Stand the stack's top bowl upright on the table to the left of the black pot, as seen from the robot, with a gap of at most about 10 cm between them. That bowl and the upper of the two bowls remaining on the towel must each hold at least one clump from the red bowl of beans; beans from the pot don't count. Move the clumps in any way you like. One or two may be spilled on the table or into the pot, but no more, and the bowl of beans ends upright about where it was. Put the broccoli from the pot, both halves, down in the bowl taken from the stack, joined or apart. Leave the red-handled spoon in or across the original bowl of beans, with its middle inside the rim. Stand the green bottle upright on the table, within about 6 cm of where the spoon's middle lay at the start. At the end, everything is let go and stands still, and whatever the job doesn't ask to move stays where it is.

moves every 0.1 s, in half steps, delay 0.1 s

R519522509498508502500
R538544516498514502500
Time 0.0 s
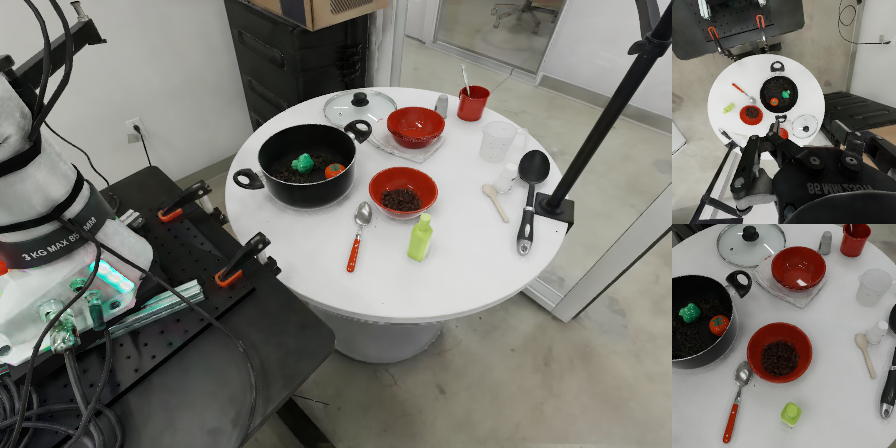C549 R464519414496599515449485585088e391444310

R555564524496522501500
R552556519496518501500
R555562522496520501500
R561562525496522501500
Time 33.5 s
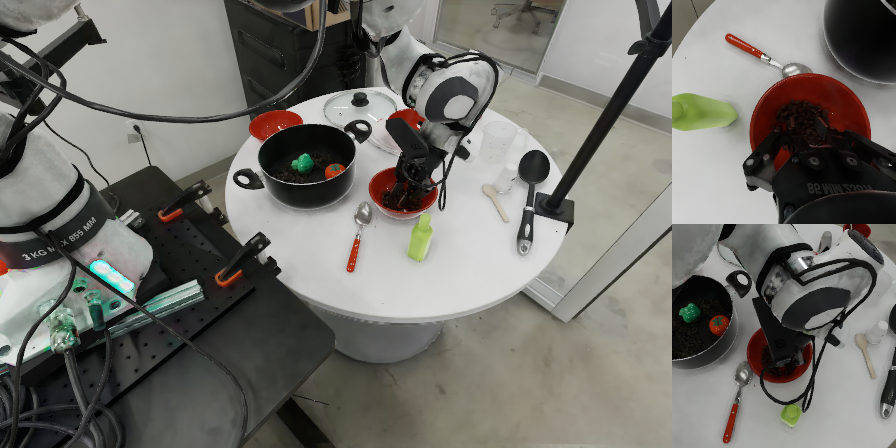C549 R532651397459590488473500596041e481513357

R506518503500500498506
R506518503
R506516503
R506516501
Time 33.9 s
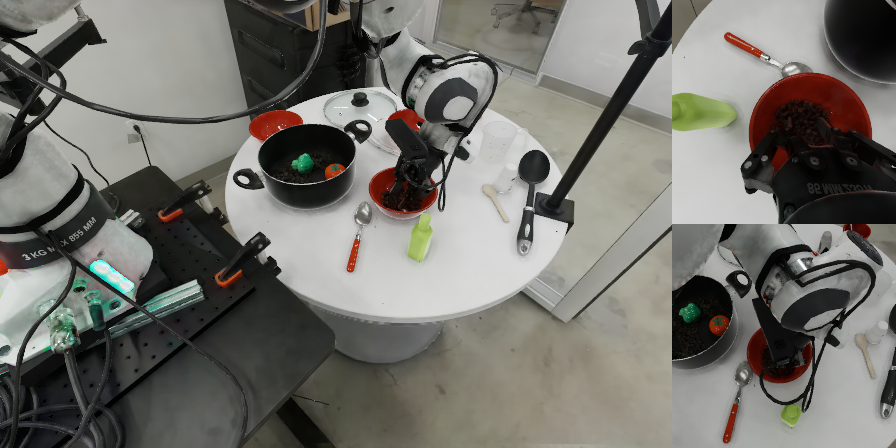C549 R532651397459590489473500596048e481513357

R508512501
R508510501
R508510501
R506510501
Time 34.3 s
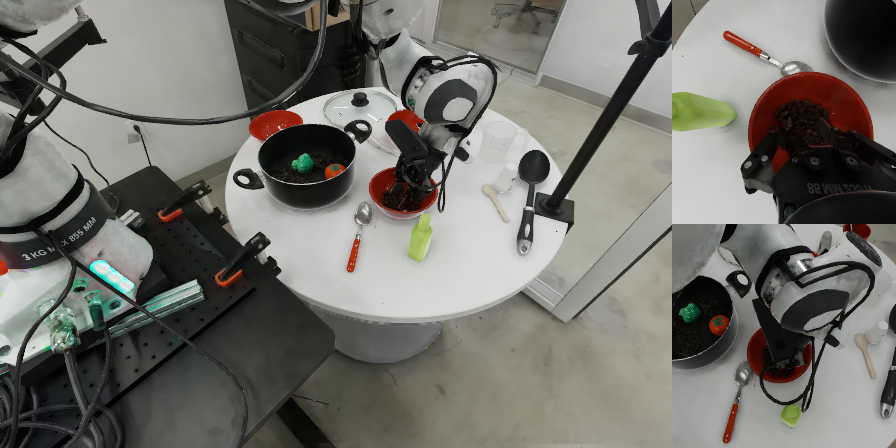C549 R532652397459591489473500596048e481514357

R504510501500500500509
R500510498500500502509
R498510500500500502507
R496508501
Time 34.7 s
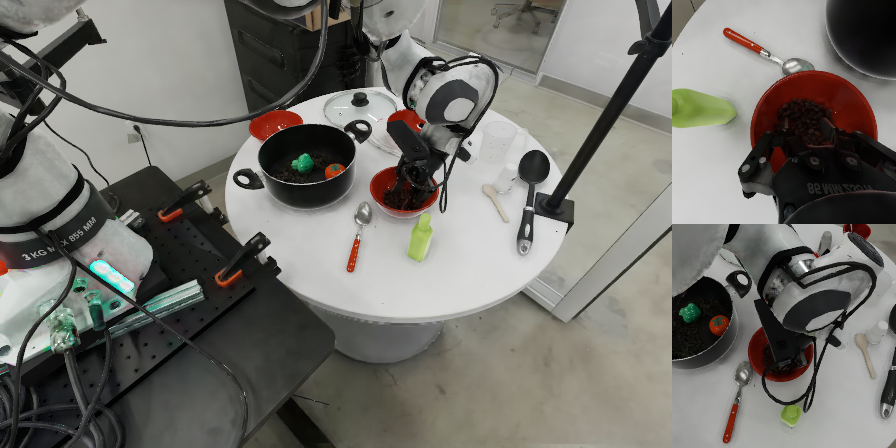C549 R533652397460591489473500596058e481514357

R496508501
R496508501
R496508501
R496508501
R496508501
R496508501
R496508501
R496508501
R496508501
R496508501
R496508501
R496508501
R496508501
R496508501
R496508501
R496508501
R496508501
R496508501
R496508501
R498492502
R500478502
R498476502
R498476500
R496478499500500502464
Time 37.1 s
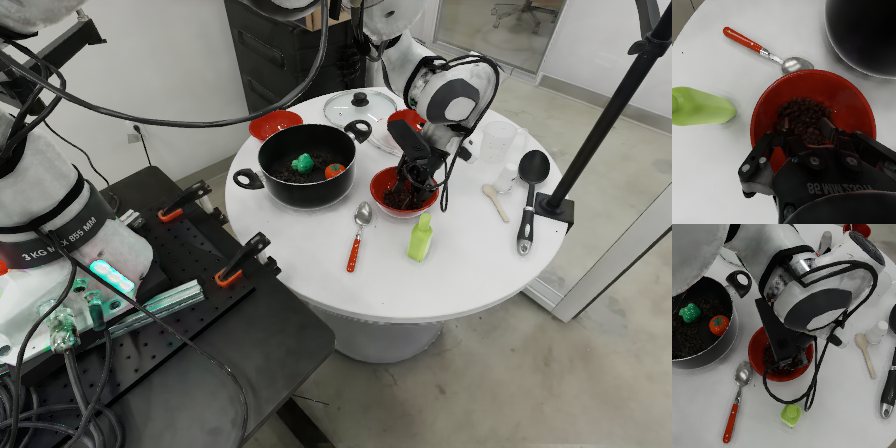C549 R534652398460591489473500596058e481515357

R494478499500500502464
R494478499500500502467
R493480495498500502477
R491482493497500504486
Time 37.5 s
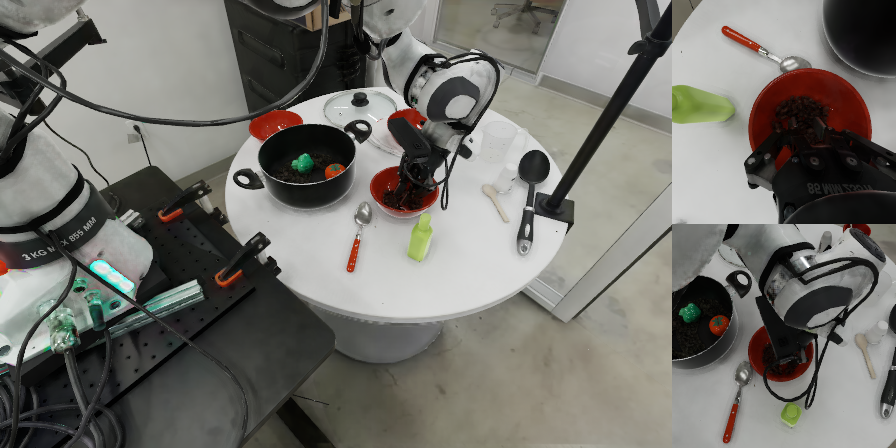C549 R534651399460591489473500596030e481514357

R491484491
R489484492
R493486495
R494488497
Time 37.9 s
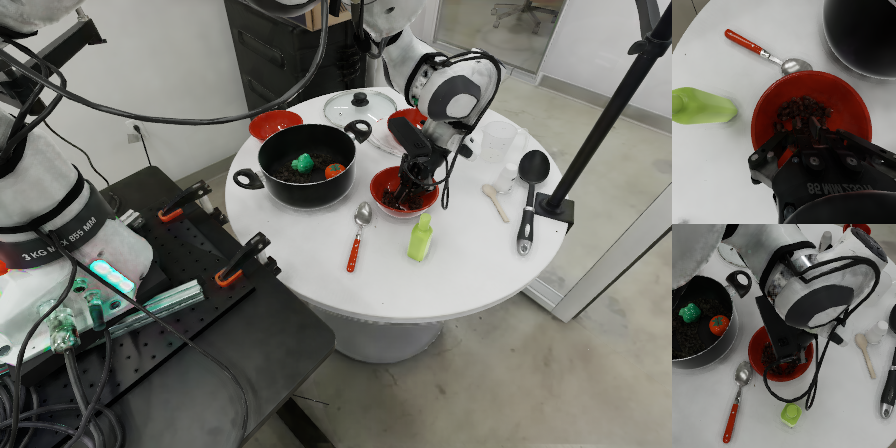C549 R534650398460591489473500596021e481514357

R496492499
R496496499
hold
hold
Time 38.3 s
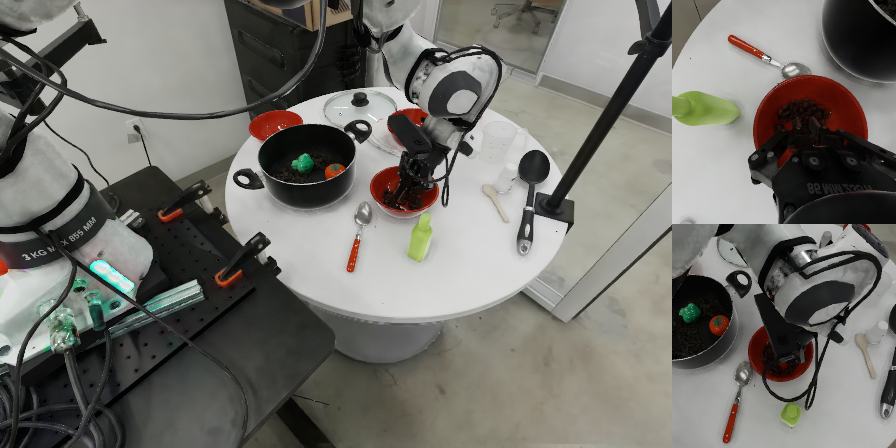C549 R533649397459590488473500596021e480512357

R502510500
R502516502
R504520503
R504522503
R506524503
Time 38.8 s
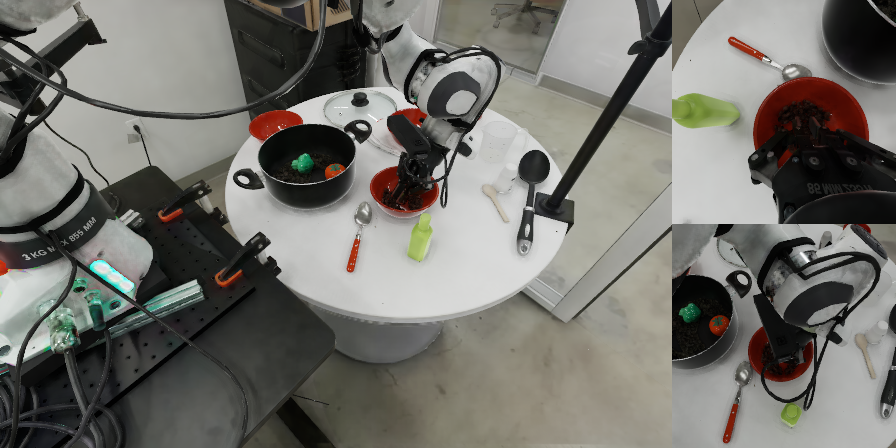C549 R533649397458590488473501596021e480512357

R506524503
R508524503
R507522505
R509522505503500496509
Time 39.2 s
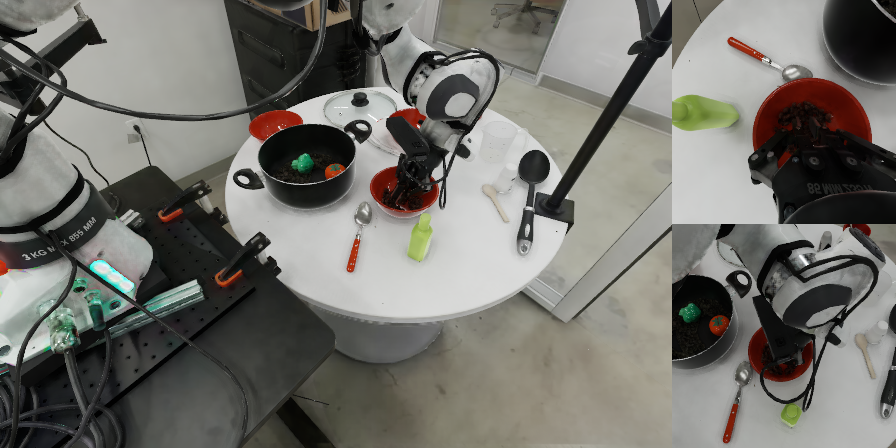C549 R532650397458590488473501596021e480513357

R509522505503500496509
R509522505503500496516
R509524505503500496509
R509522505503500496516
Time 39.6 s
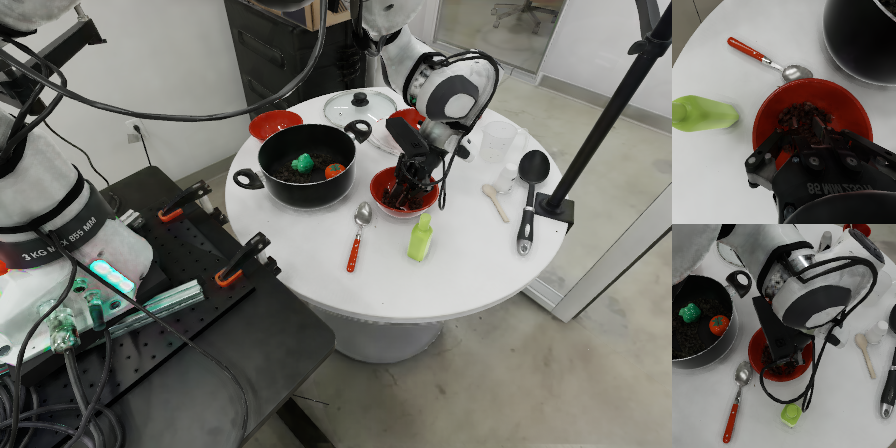C549 R532650397458590487473501596037e480513357

R511520506503500496508
R513518506503500496506
R513516508
R513514506
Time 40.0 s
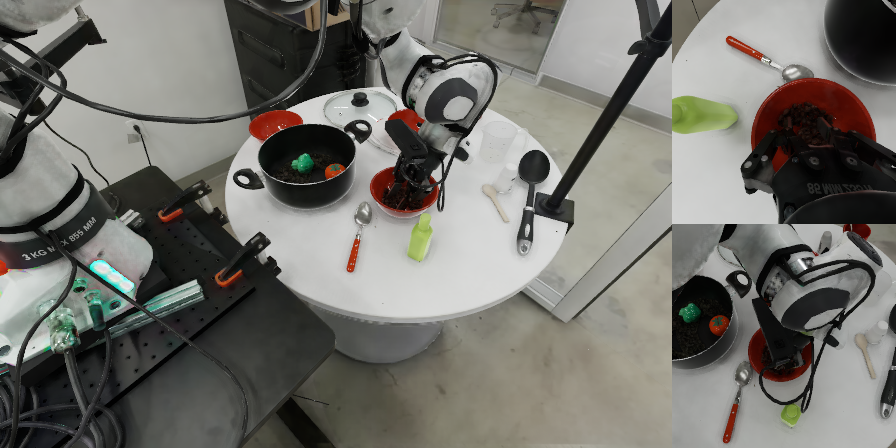C549 R531651397458590488473501596048e480514357

R511512506
R509512505
R506510503
R504510503
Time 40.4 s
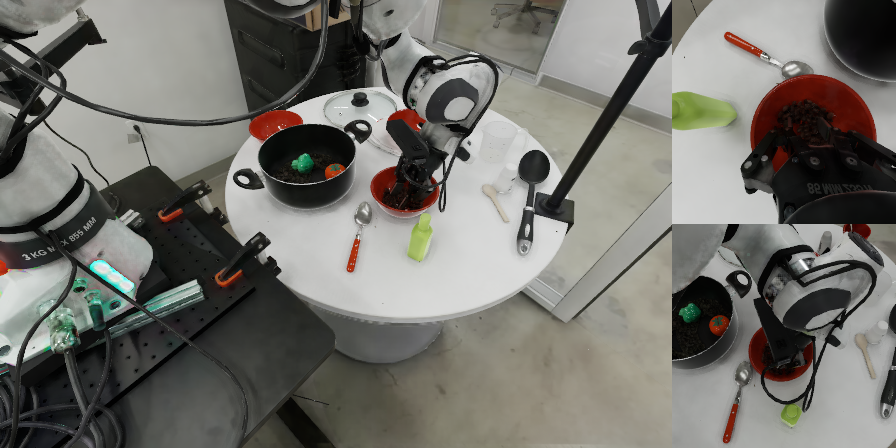C549 R533651397459590488473500596048e481514357

R502510502
R500510502502500498509
R500510502500500500509
R498510500500500500506
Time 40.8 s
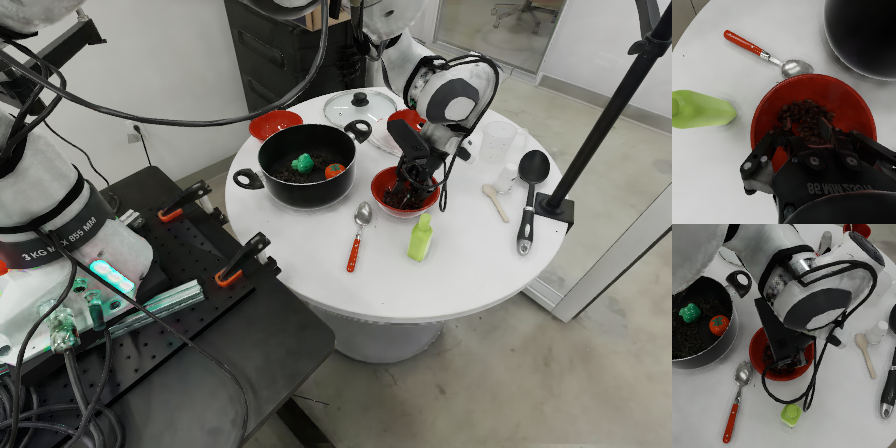C549 R533652397459590488473500596054e481515357

R496506501
R496506499
R496506499
R496506499
R496506499
R496506499
R496506499
R496506499
R496506499
R496506499
R496506499
R496506499
R496506499
R496506499
R496506499
R496506499
R496506499
R496506499
R496506499
R496506499
R498504502
R500500502
R500500502500500500488
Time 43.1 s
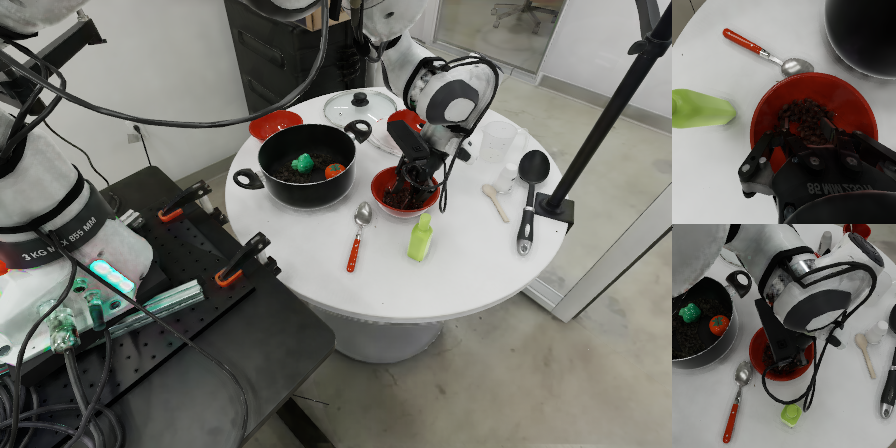C549 R533652397459591489473500596058e481515357

R500500502500500500488
R498500498500500500475
R499502490498500500484
R499502490498500500485
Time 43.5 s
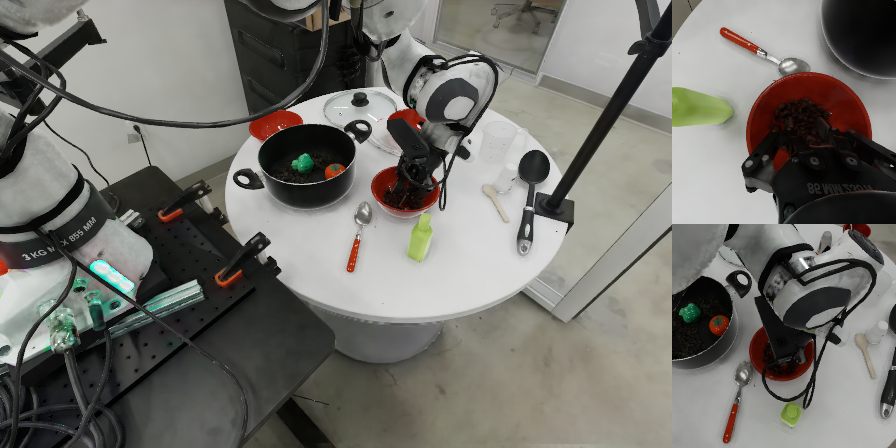C549 R533652399459591489473499596045e481515357

R500504486498500502494
R500500488
R498500488
R497500490
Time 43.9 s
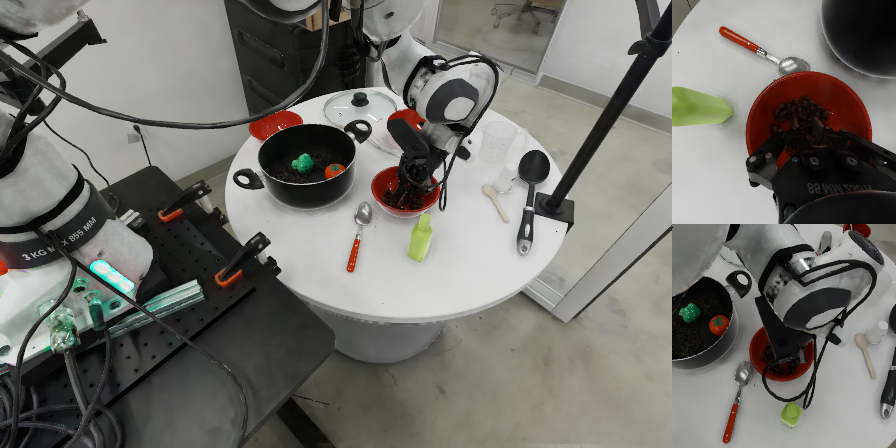C549 R534652399459591490474499596030e481515357

R497500490
R497500492
R497500492
R497500492
R497500492498498502470
R497500492498498502470
R495502491498498502472
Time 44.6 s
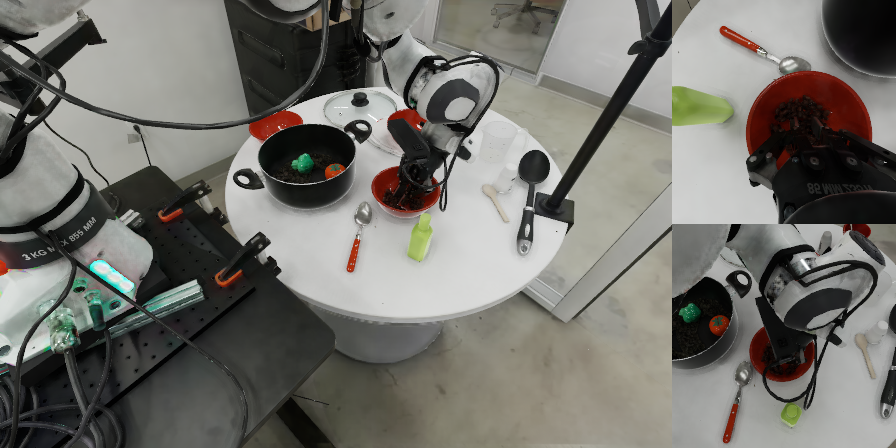C549 R534652399460591490474499596026e481515357

R495502493498498502476
R495500493498498502476
R495500493498498502476
R495500493
R495500493
R495500493
R495500493
R495492493
R495484493
R501450496
R507416497
R512408500502498486490
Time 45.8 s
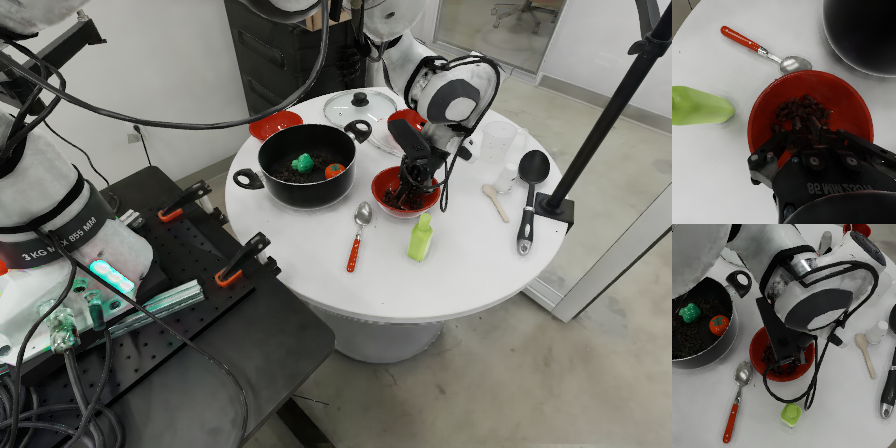C549 R535651398460591490474500597023e481514357

R512402504508498471490
R505408505510498459490
R492414497511498453490
R485418494509498451490
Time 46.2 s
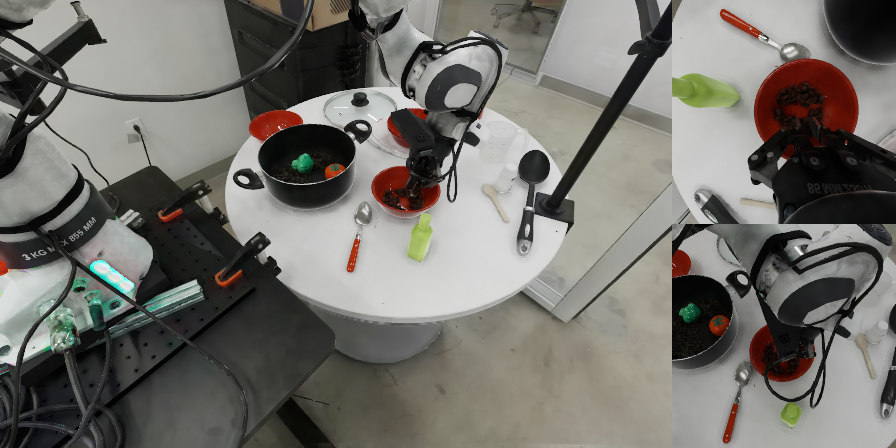C549 R542645400474597495474498596023e479505356

R479418491509500449490
R471428490505500464490
R465440489503500480490
R469448490499500492490
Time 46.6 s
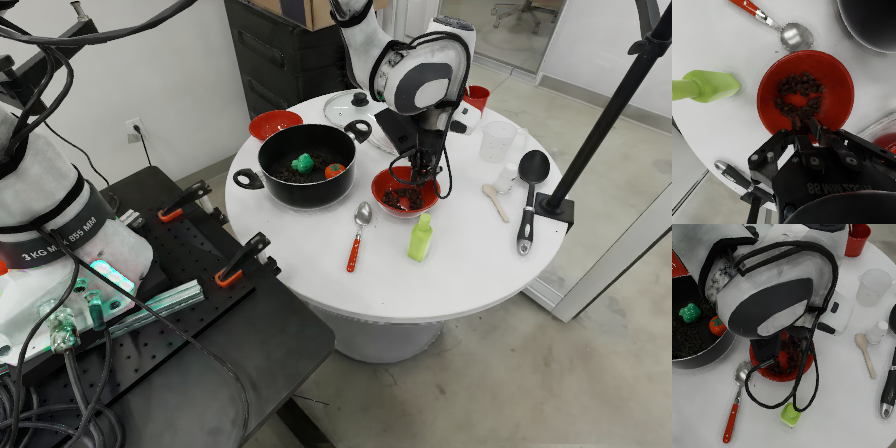C549 R543640400497600500473499596023e475493357

R477456491
R481462493
R482464497
R482468499
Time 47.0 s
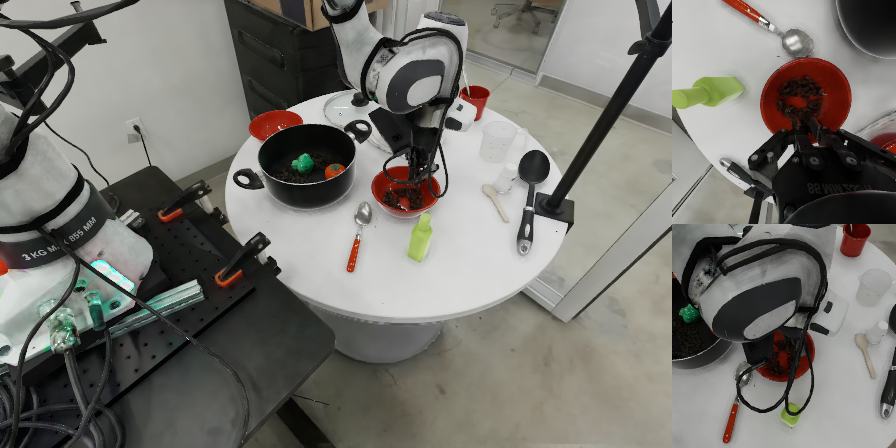C549 R542637399499600500473499596022e473489357

R486474500
R492484499
R496496497
R501504496
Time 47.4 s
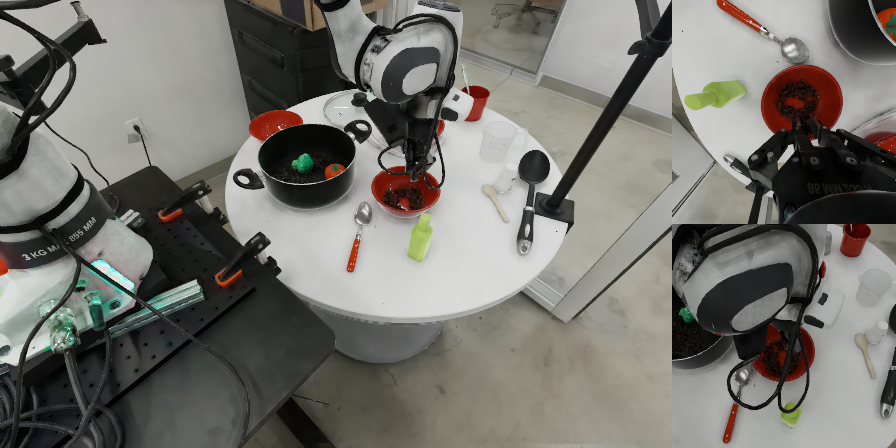C549 R540633400500600500473500596022e471485357

R502508498
R504508501
R505506505
R505506505
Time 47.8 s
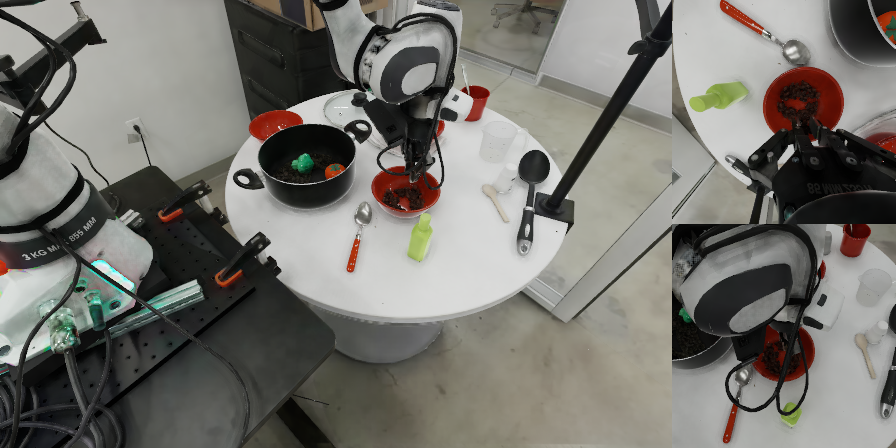C549 R539633399500600499473501596022e471485357

R505506505
R505506505
R505506505
R505506505
R505504505
R503502505
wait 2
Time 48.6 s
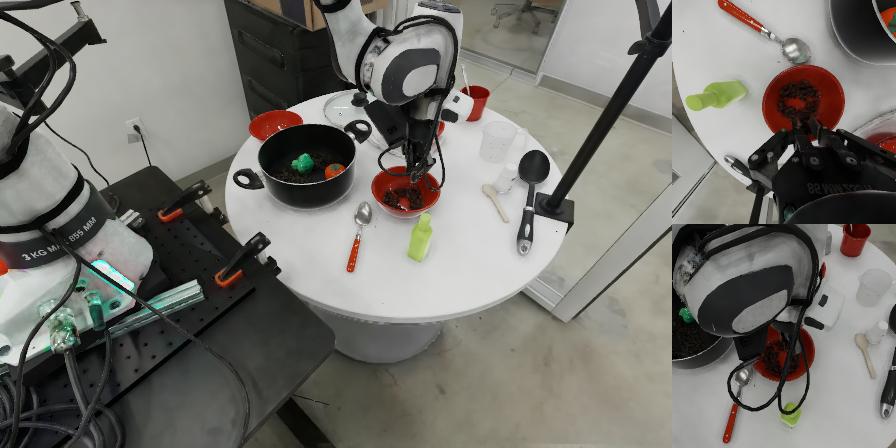C549 R540634399500600499473501596022e471485357

hold
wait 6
R503484523502496498490
R507470549505490495490
R510458570507486493490
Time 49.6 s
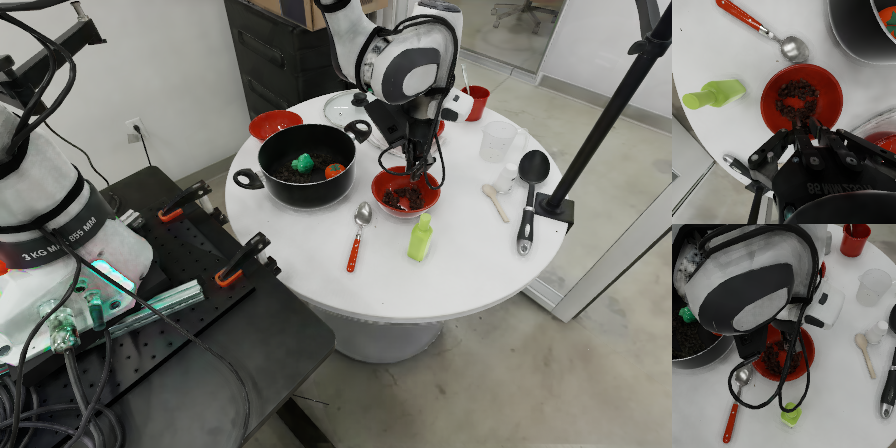C549 R540634400500600500473500596022e471486357

R512458585510482489490
R513462591510478487490
R515468593510476487490
R511480564505480491490
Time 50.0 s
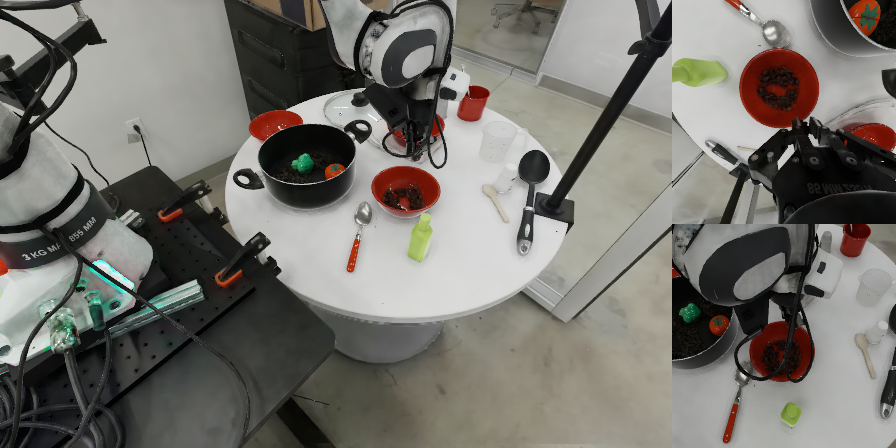C549 R542628414505600505465497594022e470485359

R515490567506480489490
R518498571508478487490
R522502588510476485490
R516506569508482489490
